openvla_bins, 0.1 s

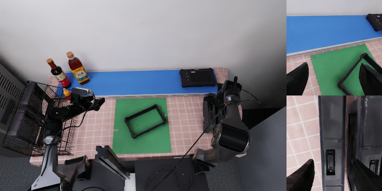R 381 56 912, 4 42 91, 98 14 -11, 47. L -223 18 807, 48 -29 83, 88 16 -45, 65. Camera 965, -2 -51 -86

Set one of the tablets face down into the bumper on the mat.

128 131 134 128 128 128 123 128 128 128 128 128 128 167
